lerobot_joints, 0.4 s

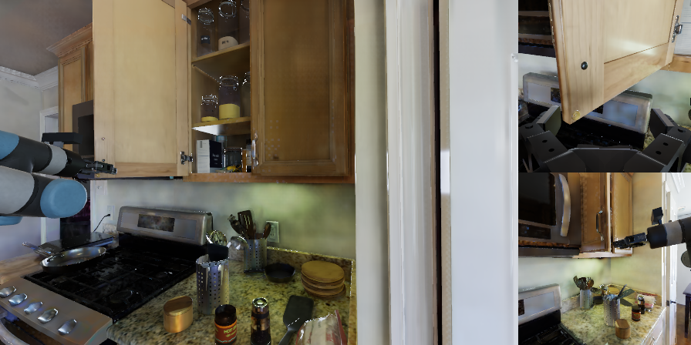R joints -166 -117 135 -188 -83 -1, 384 268 525, 91 36 -18, 37 -93 0, 85. Camera -29 -500 518, 91 42 0, 42 -91 -1
{"j1.pos": -165.5, "j2.pos": -116.7, "j3.pos": 135.0, "j4.pos": -187.9, "j5.pos": -83.0, "j6.pos": -1.4, "grip.pos": 100}

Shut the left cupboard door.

{"j1.pos": -160.9, "j2.pos": -109.0, "j3.pos": 131.9, "j4.pos": -193.1, "j5.pos": -88.2, "j6.pos": -0.2, "grip.pos": 100}
